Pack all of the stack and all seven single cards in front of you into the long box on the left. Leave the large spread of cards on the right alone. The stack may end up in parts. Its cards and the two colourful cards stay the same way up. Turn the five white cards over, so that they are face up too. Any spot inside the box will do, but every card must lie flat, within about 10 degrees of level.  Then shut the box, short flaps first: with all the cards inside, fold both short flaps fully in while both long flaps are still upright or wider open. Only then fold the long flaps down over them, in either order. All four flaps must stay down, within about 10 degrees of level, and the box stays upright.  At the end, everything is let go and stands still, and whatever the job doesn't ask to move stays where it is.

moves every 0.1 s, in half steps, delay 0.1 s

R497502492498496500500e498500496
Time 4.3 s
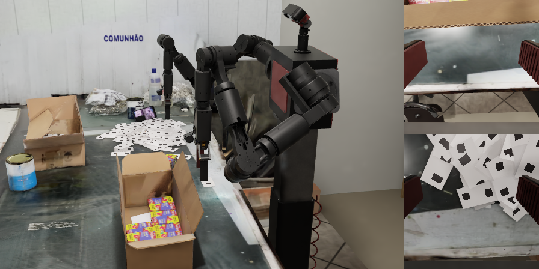C520 R459684798496600500490500599087e503653828 L501658574499600499488501599086e531632541

R494510465496486496500e494500481
R481518430493472493500e486496464
R474524397489460493500e479492448
R471528372487450493500e474488435
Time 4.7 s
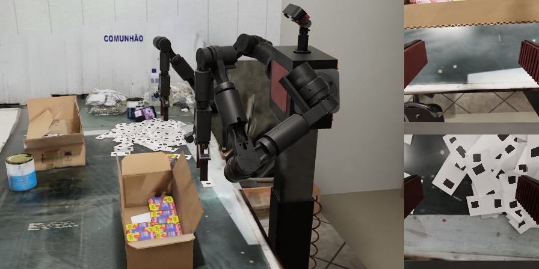C520 R455685788498600496475503597086e501652823 L501658574499600498488501599086e531632541

R473532352487442493500e472480423
R478536339489436493500e471472415
R485538336492432497500e471464411
R490538340498432502500e475458409
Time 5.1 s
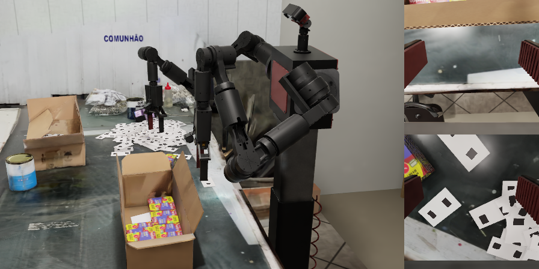C520 R448692758504599488435512575086e496647808 L501658574499600499488501599086e531632541

R495538357502434504500e479454413
R497536375505436507500e482450418
R498534397509442507500e486450424
R496530419511450509500e491452435
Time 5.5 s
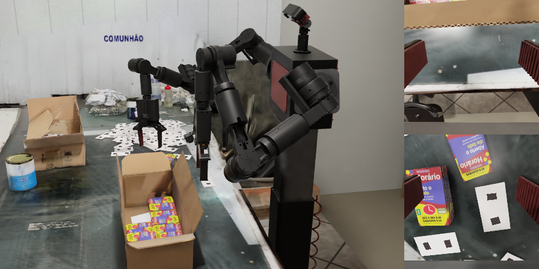C520 R445700727504600493405506530086e491637790 L501658574499600499488501599086e531632541

R492522443511460509500e495460447
R494516463509470507500e498470462
R498510480506482505500e500482478
R503506494504494500500e501494490
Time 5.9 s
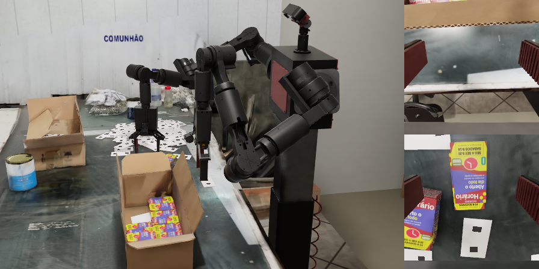C520 R442703718499600498400499509086e490631782 L501658574499600499488501599086e531632541

R506504501
R506504501
R506504501
R506504503
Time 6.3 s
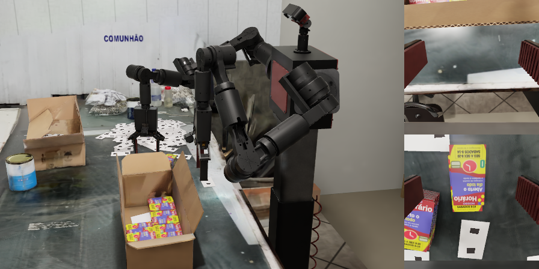C520 R442704718499600499400499508086e490630780 L501658574499600499488501599086e531632541

R504502500
hold
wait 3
R500534500e506516505
R502594500500498500500e518538504
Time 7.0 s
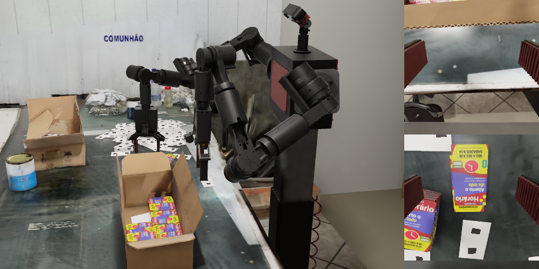C520 R442705717499600499400499507086e491630780 L501658574499600499488501599086e531632541

R506608503e522542504
R508560503e512524503
R504514500
hold
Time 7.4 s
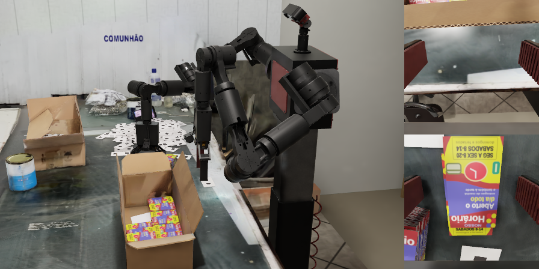C520 R443720718500600500400500507086e493636780 L501658574499600499488501599086e531632541

hold
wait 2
R500500500500498500460
R500498500500498500460
R500498500500500500461
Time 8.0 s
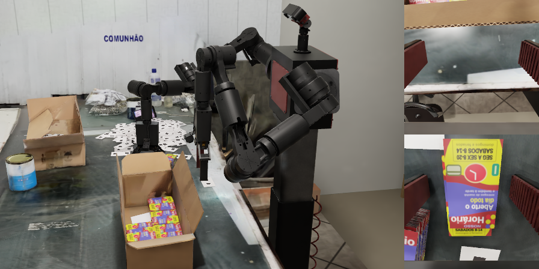C520 R443720718500600500400500506067e493636780 L501658574499600499488501599086e531632541

R500500500500500500481
R500502504500500500490
R500500502500500502490
R500500500500500502490
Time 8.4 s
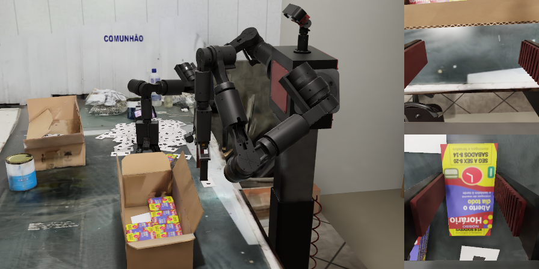C520 R443719717499600499400499506049e493636780 L501658574499600499488501599086e531632541

hold
R500488502
R500476502
R498472500
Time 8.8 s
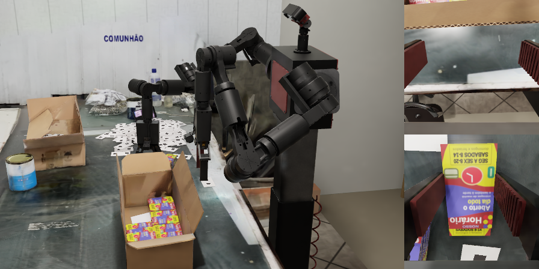C520 R444718718499600500400499506049e493636781 L501658574499600499488501599086e531632541

R498472498
R500482500
R500494500
hold
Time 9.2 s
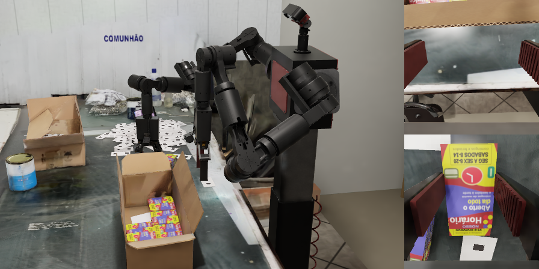C520 R444714718499600500400499506049e492634781 L501658574499600499488501599086e531632541

hold
R500494500e498496504
R500480502498506502490e490492519
R504464504495514506490e484488539
R515456512495516506490e480484556
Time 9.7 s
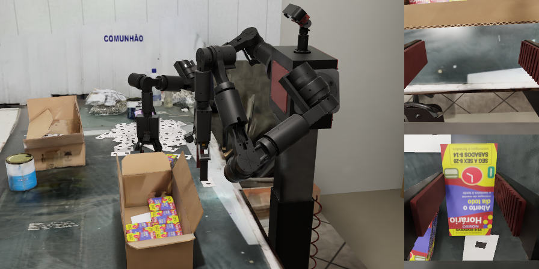C520 R444711717498600498401499511049e491633784 L501658574499600499488501599086e531632541

R532458521496516504490e479480564
R551466533500516500490e481476570
R564474543502512498490e483474569
R571486550504510496490e488476563
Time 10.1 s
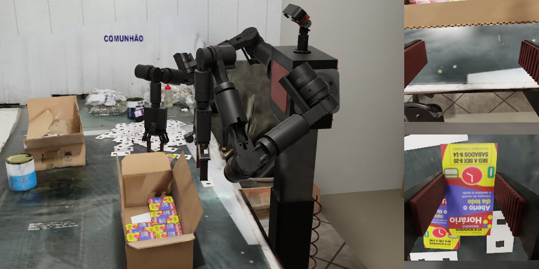C520 R452703722497600496403498525048e487629796 L501658574499600499488501599086e531632541

R561492549507508495490e491478551
R541496534504502496490e495486530
R514500516e499496514
hold
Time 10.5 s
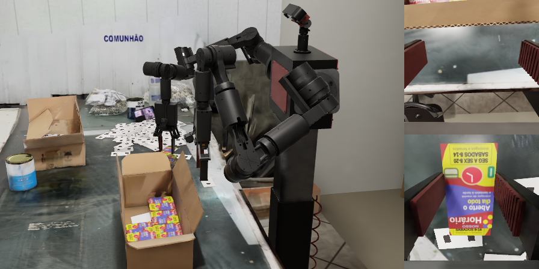C520 R463701729499600499404500530048e485625805 L501658574499600499488501599086e531632541

hold
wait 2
R500516500e502508498
R500548500e508520501
R502556500e510524501
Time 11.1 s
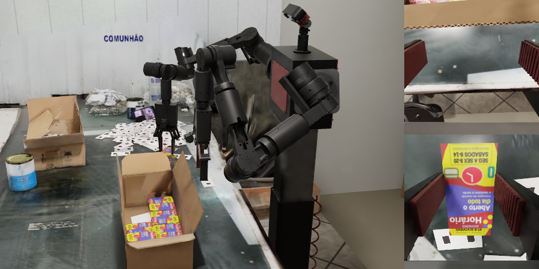C520 R463704729499600499404499530049e486626806 L501658574499600499488501599086e531632541

R504530502e506514499
R502508500
hold
hold
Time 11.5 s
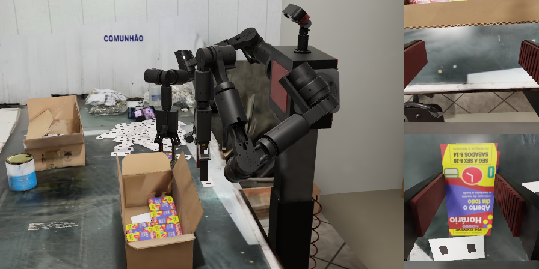C520 R463710730499600499404499529049e487629806 L501658574499600499488501599086e531632541

hold
R500502500500500500527
R500502500500500500527
R500502500500500500521
R500500500500500500505
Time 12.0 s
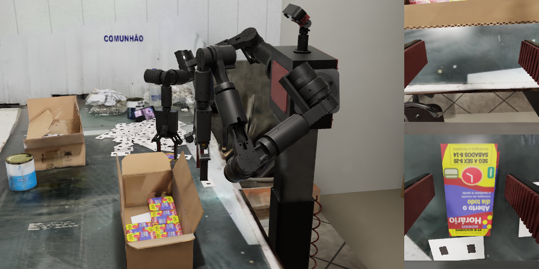C520 R463710730499600499404499529074e487629806 L501658574499600499488501599086e531632541

hold
hold
R501518506e504508504
R506548517e510520517
R508554521e512522521
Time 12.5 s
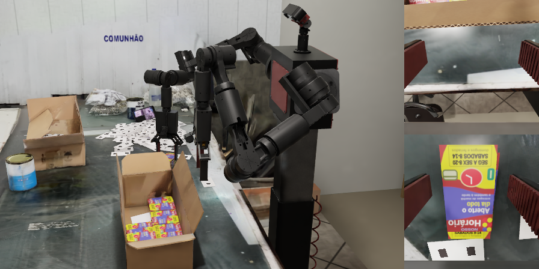C520 R463712730499600499405499530074e487630807 L501658574499600499488501599086e531632541

R505530515e507512511
R502508504
hold
hold
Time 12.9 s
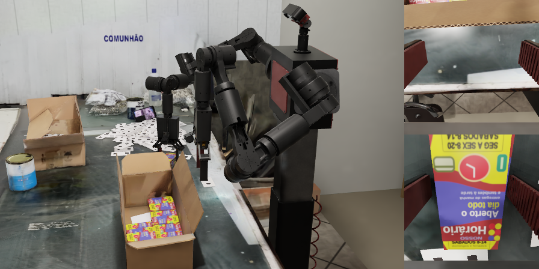C520 R464718733500600500405500530074e489633809 L501658574499600499488501599086e531632541

hold
R500500500500500500464
R500500500500500500464
R500500500500500500474
R500500500500500500489
